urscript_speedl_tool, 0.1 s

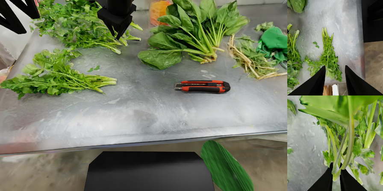R -89 267 385, -21 97 10, 44 0 90, 11. L -172 100 187, 16 99 -1, -10 0 -100, 35. Base. Camera 318, 0 86 50, 100 0 0

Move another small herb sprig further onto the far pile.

speedl(in_tool([0.002, -0.003, -0.005, 0.00, 0.00, 0.00]), a=5) # right
rq_move(230) # right
speedl(in_tool([0.000, 0.000, 0.000, 0.00, 0.00, 0.00]), a=5) # left
rq_move(163) # left
set_base([0.000, 0.000, 0.00])
